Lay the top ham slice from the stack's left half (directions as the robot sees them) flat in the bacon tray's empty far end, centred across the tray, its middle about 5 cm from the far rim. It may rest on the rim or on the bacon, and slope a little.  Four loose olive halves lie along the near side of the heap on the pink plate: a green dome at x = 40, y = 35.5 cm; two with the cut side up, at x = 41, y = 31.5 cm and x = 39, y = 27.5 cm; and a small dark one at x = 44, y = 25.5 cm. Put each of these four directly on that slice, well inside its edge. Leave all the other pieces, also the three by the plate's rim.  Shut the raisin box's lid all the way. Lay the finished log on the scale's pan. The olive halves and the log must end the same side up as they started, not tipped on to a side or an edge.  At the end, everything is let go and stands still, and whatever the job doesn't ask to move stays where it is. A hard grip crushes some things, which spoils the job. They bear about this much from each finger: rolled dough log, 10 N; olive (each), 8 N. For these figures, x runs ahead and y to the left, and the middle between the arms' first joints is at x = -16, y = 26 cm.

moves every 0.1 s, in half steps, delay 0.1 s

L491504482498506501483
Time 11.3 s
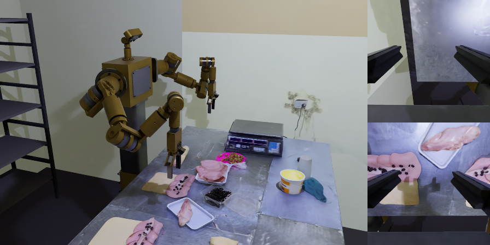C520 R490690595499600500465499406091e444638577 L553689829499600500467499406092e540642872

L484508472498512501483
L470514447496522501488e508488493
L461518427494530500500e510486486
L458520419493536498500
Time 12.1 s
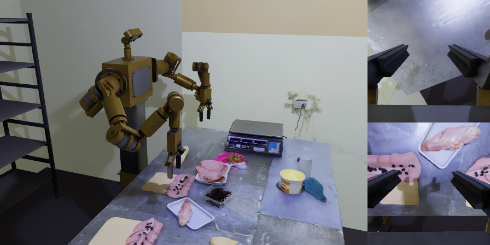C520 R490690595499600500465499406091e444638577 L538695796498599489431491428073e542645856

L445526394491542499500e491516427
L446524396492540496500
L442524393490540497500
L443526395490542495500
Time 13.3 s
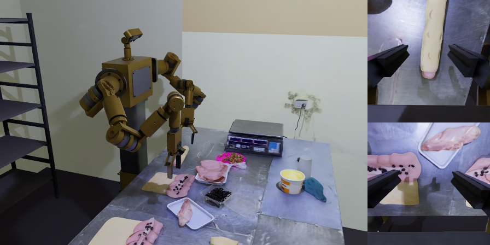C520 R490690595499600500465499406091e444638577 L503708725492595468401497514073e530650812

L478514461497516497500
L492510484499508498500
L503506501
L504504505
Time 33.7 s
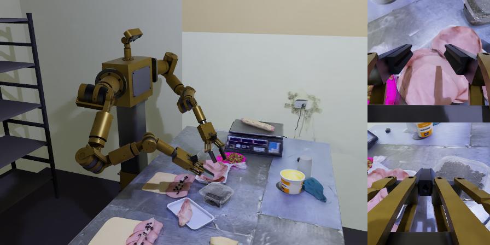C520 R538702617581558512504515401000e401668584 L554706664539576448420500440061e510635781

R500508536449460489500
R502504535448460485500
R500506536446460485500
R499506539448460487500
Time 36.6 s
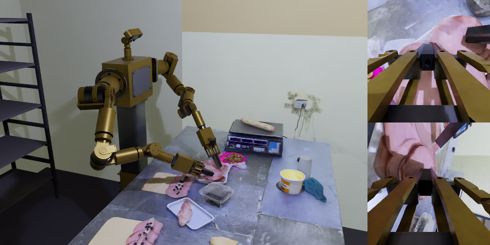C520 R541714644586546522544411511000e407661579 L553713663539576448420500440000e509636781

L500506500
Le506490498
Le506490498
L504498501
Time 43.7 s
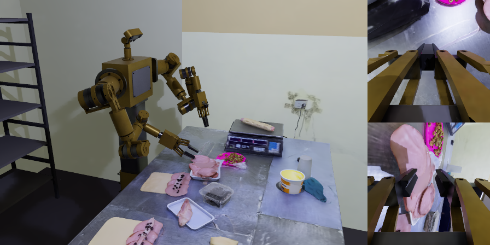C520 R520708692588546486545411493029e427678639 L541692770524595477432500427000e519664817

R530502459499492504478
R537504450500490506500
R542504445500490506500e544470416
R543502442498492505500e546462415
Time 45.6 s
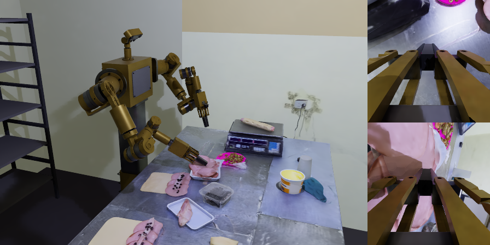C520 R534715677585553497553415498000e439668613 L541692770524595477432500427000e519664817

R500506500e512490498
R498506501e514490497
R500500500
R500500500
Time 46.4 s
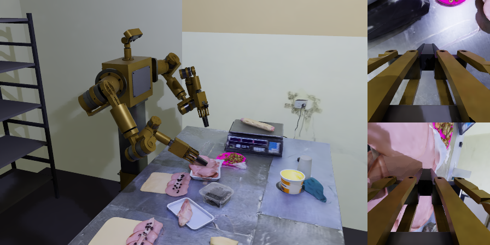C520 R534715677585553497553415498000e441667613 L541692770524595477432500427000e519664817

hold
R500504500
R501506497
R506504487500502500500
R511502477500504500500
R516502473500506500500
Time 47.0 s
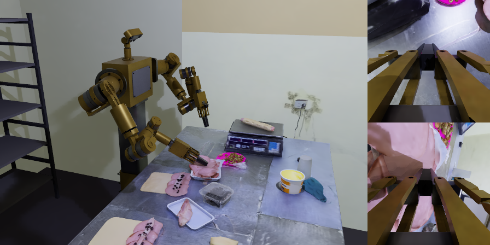C520 R535715676585553497553415498000e441667612 L541692770524595477432500427000e519664817

R517502470e516484486
R518500474500504500500e518482485
R522498473
R522500477500506500500
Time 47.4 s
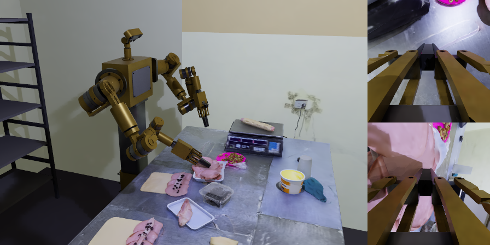C520 R539715671585553495552415496000e443664610 L541692770524595477432500427000e519664817

R523502475500508500500
R521502482
R521500482500504500500
R512500485
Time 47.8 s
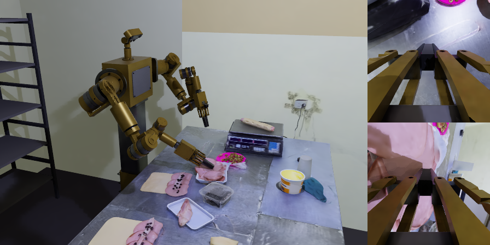C520 R544715667585553492552415494000e444663609 L541692770524595477432500427000e519664817

R502500495e508492499
Re508494499
hold
hold
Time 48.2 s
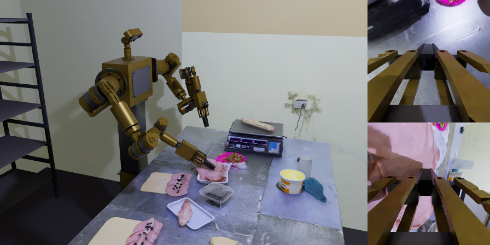C520 R544715666585553491552415494000e446662609 L541692770524595477432500427000e519664817

hold
R500482500
R500464500
R481466494501500502500
R461472491501500504500
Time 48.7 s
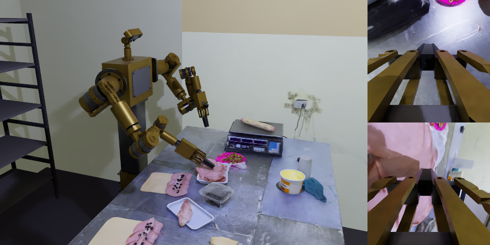C520 R543712665584554490554416494000e447661608 L541692770524595477432500427000e519664817

R431484485500498506500
R410494479502498510500e498482465
R405502479502498510500e517464464
R412500481499496509500
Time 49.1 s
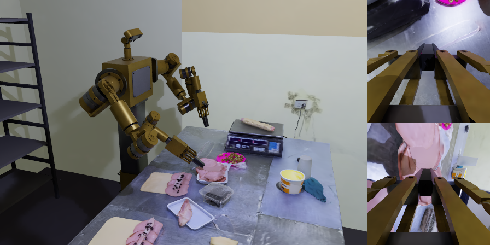C520 R526710661580559491559420492000e448657603 L541692770524595477432500427000e519664817

R426508484498496505500
R457500486494494496500
R456518497
R461524499
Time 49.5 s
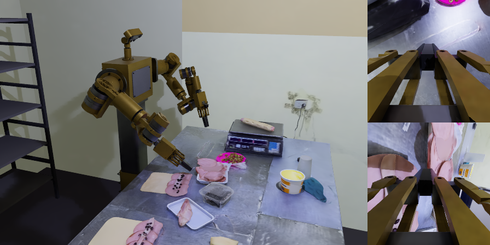C520 R511713657578562491562422493000e460642603 L541692770524595477432500427000e519664817

R474528499
R487530500
R497518499e506498511
R498506501e510492511
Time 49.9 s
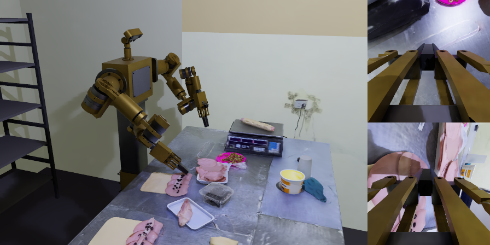C520 R506719657578562492562422494000e460644605 L541692770524595477432500427000e519664817

R503496503
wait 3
R501502502
R500504500
R498506501
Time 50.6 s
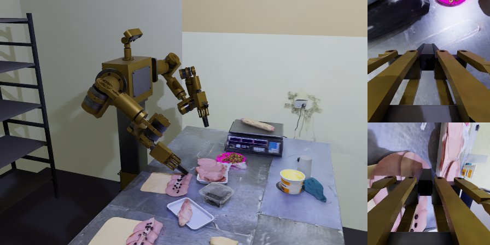C520 R506719657578562492562421494000e461643606 L541692770524595477432500427000e519664817

Re513490512
R500504500e516486515
R505500502
R503502501
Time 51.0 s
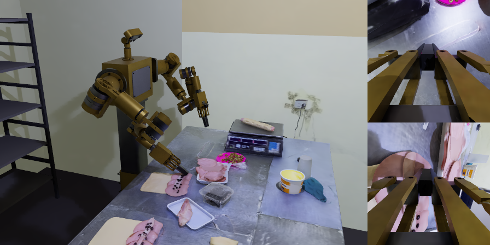C520 R506720657578562492562422494000e463642607 L541692770524595477432500427000e519664817

R500504500
R498506501e511492513
R498506501e514490516
R500500500
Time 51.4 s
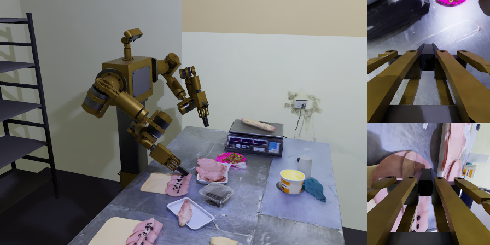C520 R506720657578562492561421494000e464641609 L541692770524595477432500427000e519664817

R500500500
R501498502
R501496502
hold
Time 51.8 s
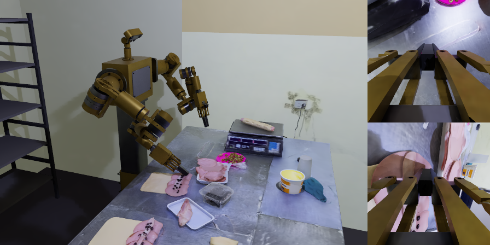C520 R506720657578562492561421494000e464640609 L541692770524595477432500427000e519664817

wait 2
R504502494500502500500
R507502491500506500500
R513502489500508500500
R516500486500508500500
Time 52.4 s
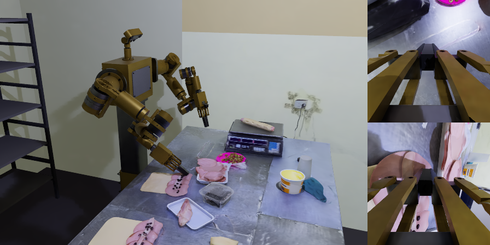C520 R507720656578562491562422492000e464640610 L541692770524595477432500427000e519664817

R500500500500500500500
R500500500
hold
R497502503
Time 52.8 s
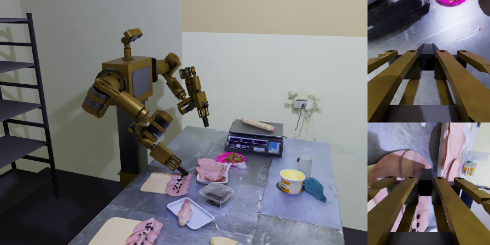C520 R506720656578562490562422492000e464641610 L541692770524595477432500427000e519664817

hold
hold
R500484500
R500468500
R507456512
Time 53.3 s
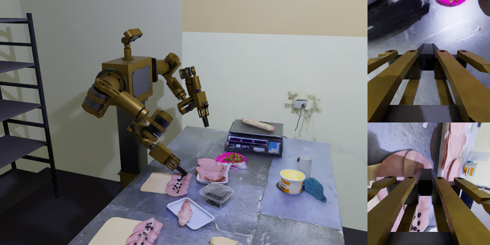C520 R505719656577563490562422492000e465640611 L541692770524595477432500427000e519664817

R513450523501500497500e527468535
R524462555501504491500e527490575
R537472585499506485500
R531486604499506485500
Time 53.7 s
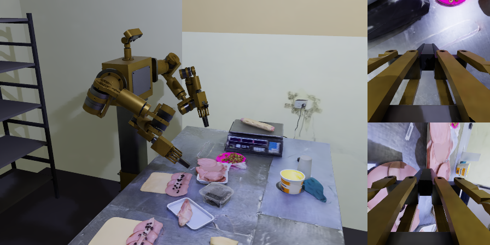C520 R510710663580559488558419491000e469637621 L541692770524595477432500427000e519664817

R529490611497506486500
R524494602498506488500
R519496589500506487500
R511498566499504492500
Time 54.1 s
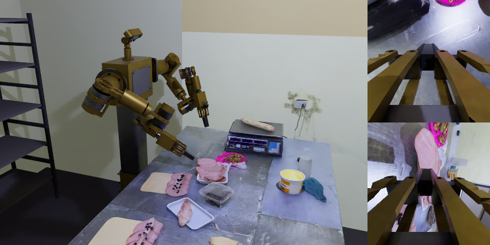C520 R517707683585549482548413490000e467643642 L541692770524595477432500427000e519664817

R506500551499502496500e474528541
R503500526e481524518
R495506504
hold
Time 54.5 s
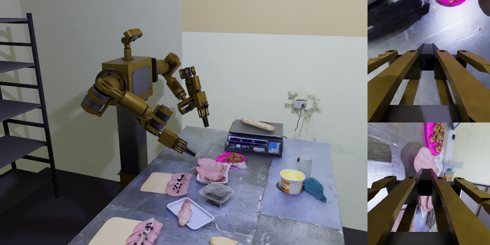C520 R518707691586547480545412490000e463647651 L541692770524595477432500427000e519664817

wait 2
R506514498499500498536
R509528497499502498536
R511534494500502500528
R513534495500500500509e481530483
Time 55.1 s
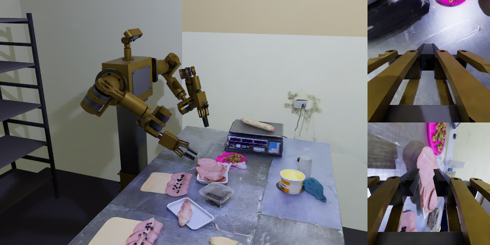C520 R519711691586546480545411490031e462649651 L541692770524595477432500427000e519664817

R516526492e482528481
R513524489
R518514491
R519510493
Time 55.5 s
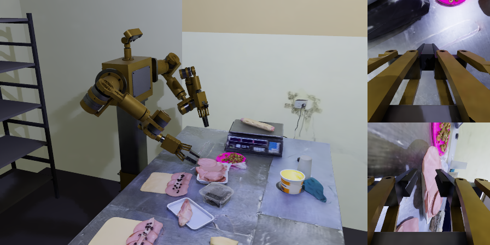C520 R523716690587546480545411490035e460653648 L541692770524595477432500427000e519664817

R521506493e493512486
R521504493e492512484
R507506491
R501502496
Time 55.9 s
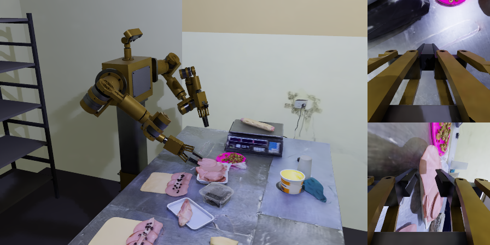C520 R527717689587546480545411490035e459654646 L541692770524595477432500427000e519664817

hold
hold
R500498500499500498495
R498494501499500496495
R494488502498500488491
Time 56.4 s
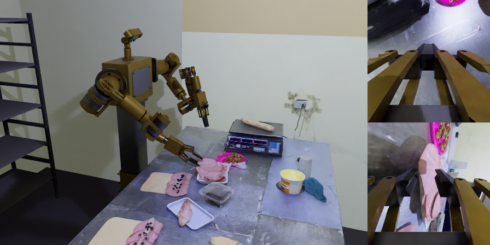C520 R527717689587545480544411490033e458655646 L541692770524595477432500427000e519664817

R492482503497500480491
R488484507494500479491e462536518
R486484507494500479491e457540516
R485498501498500488491
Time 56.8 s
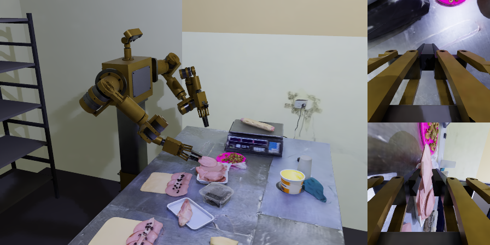C520 R526712689593531478530405493019e454659649 L541692770524595477432500427000e519664817

R490500502498500494492
R496498501499500498494
R499500503502500499495
R502498499499500498495e494506496
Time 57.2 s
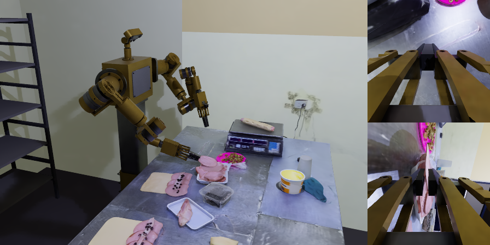C520 R525712689594527477526404494006e451662650 L541692770524595477432500427000e519664817

hold
hold
hold
hold
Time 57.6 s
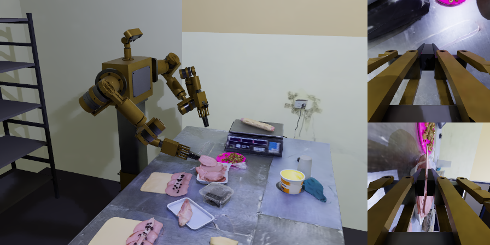C520 R525712690594526478525403494003e450662650 L541692770524595477432500427000e519664817

R500500500500500500505
hold
hold
R500480500
R500462500
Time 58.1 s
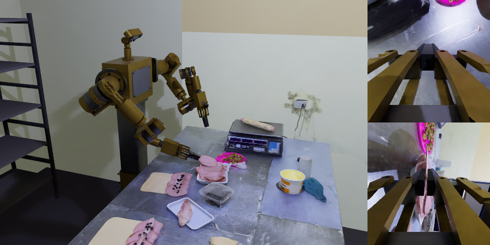C520 R525711689594526478526404494003e451662650 L541692770524595477432500427000e519664817

R502446495
R501436491
R500448453503510501500e512494468
R496466418503518501500e503502456
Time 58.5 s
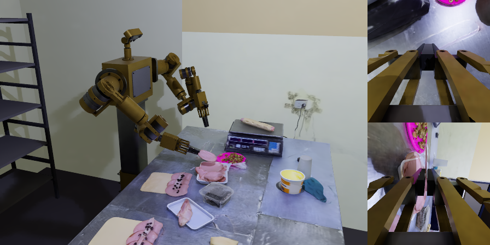C520 R524700687593527476526404494003e455659647 L541692770524595477432500427000e519664817

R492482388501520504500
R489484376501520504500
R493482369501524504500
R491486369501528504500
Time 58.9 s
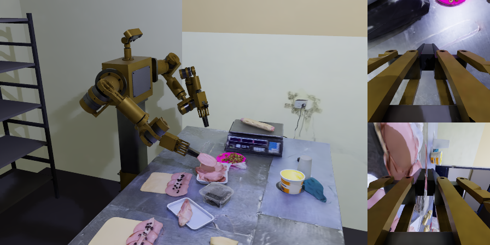C520 R522696663588530463528405489002e457658635 L541692770524595477432500427000e519664817

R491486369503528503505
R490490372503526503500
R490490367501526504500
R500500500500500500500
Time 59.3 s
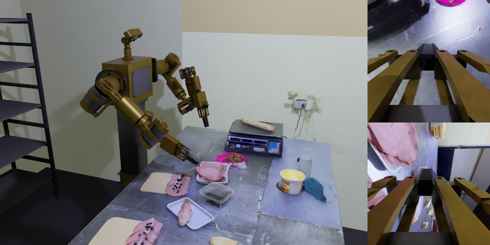C520 R519694636578534447528406481000e458655623 L541692770524595477432500427000e519664817

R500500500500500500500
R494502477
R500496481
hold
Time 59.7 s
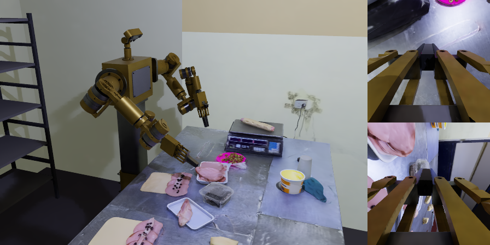C520 R519694632576534445528406481000e458654619 L541692770524595477432500427000e519664817

hold
R519506506504500505490 L501504480499504498500
R539514514509498512500 L501506461497506497500
R566520517514498521500 L501512438494510496500
R587526522520500525500 L502518416492512496500
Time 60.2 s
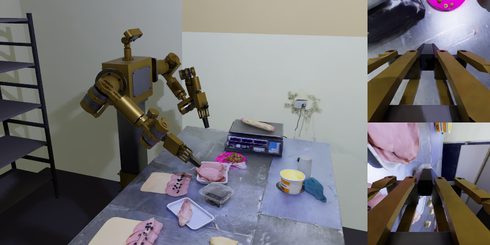C520 R525697636574543448536410477000e459652619 L541692763525593474429498429000e519664817

R599528526522500526500 L502524399492514496500
R603530527522500530500 L502524387492516495500
R587524517518502526500 L501524385492514495500
R567518514515502518500 L500526383491514493500
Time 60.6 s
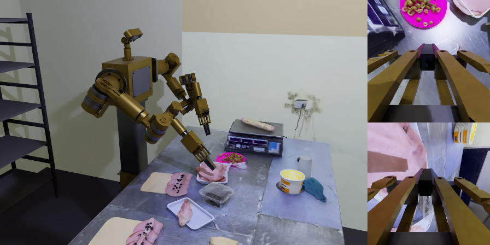C520 R545704642563565457554424465000e464645618 L542697740524590465422496437000e519663816

R542522510509500507500 L502526382491514493500
R521522505 L500524383491516493500
R510528505 L502522380491516493500
R508530504 L502524382491514493500
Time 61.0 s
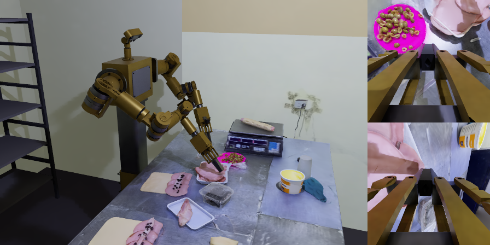C520 R553709644560570461558429461000e466643620 L542703714525586455415496447000e518661811

R501518502 L500522383490514491500
R498506501 L502522387492514490500
L500518406493510492500e504470464
L499514426494508494500e507470472
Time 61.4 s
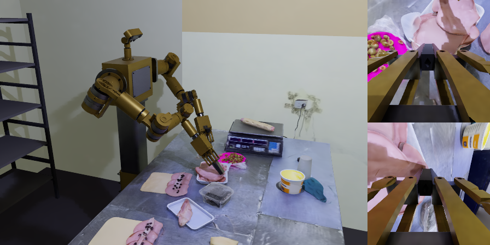C520 R554712644559570461558429461000e466644621 L542707689525581446410499456000e516657803

L506520457498506494500
L503524480
L497526491
L497530499
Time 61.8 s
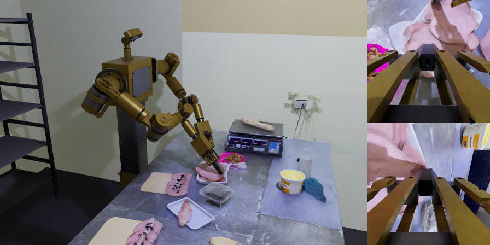C520 R554712644559570461558429461000e466644621 L543711680525579444409500459000e517653799

L498520501e509498507
L500506500e513494506
L506498500
hold
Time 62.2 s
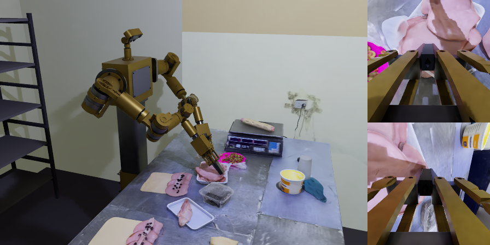C520 R554712644559570461558429461000e466644621 L542715679525579444408500460000e517653800

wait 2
R500504500 L500504500
R500508500 L498508501
R498510501 L500510500
R498510501 L500512500
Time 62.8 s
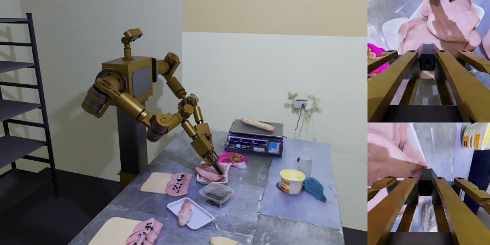C520 R554713644559570461558429460000e465645621 L542715679525578443408500460000e517653800

R500504500 L501508502e511496507
Le511494507
L505500502
hold
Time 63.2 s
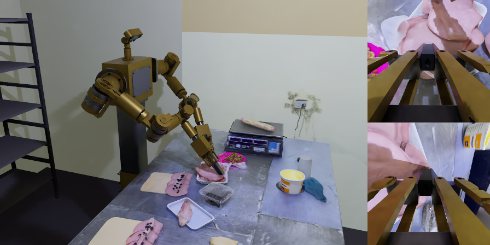C520 R554714644559570461558429460000e465645622 L542716679525578443408500460000e518653800

hold
R500502500 L498504501
R500504500 L500506500
L500504500
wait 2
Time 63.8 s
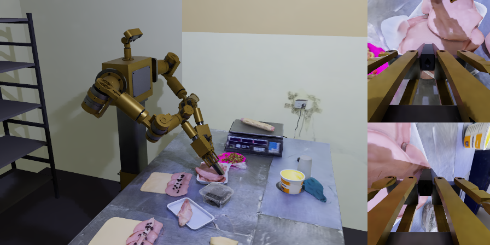C520 R554714644559570461558429461000e465645622 L542716679525578443408500460000e518653800

hold
R500504500 L500504500
R500504500 L500504500
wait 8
R493502505
R486502509
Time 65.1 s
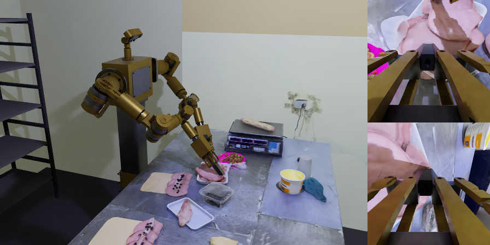C520 R554714644560570461558429461000e465646622 L543716678525578443408500460000e518653800

R483502512
R483502512
R485500512
R485500512
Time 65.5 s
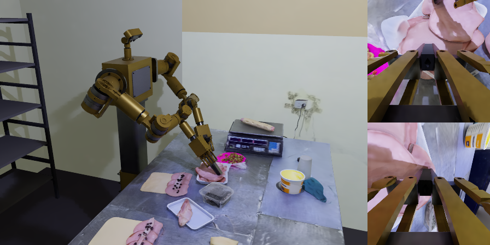C520 R551715646560570461558429461000e464646623 L542716678525578443408500460000e518653800

R490502508
R492500507
R488500509
R490502508
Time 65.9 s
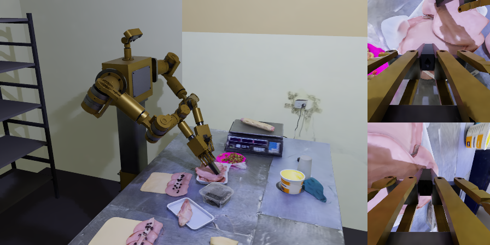C520 R548715647559570461558429461000e464647623 L542716678525578443408500460000e518653800

R492502507
R490500508
R490500508
R494502506
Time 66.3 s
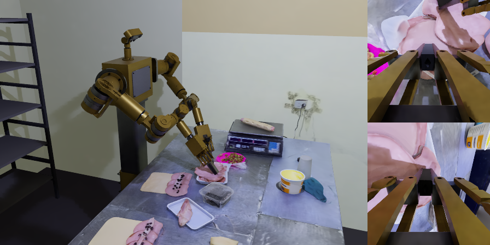C520 R546715649559570461558429461000e464648624 L542716678525578443408500460000e518653800

R493502505
R493500505
R493500505
R495500504
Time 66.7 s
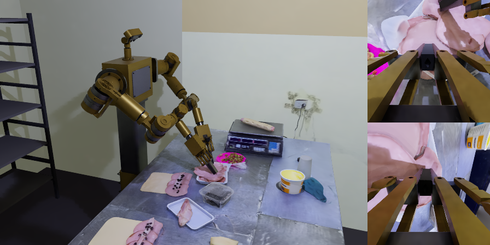C520 R545715649560570461558429461000e464648624 L542716678525578443408500460000e518653800

R496500506
R495502504
R497502503
R497500503 L499504503
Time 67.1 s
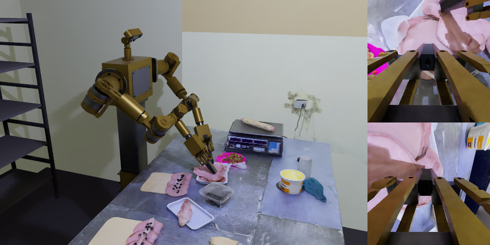C520 R544715650560570461558429461000e464648625 L542716678525578443408500460000e518653800

R495500504
R495500504
R495500504
R495500504
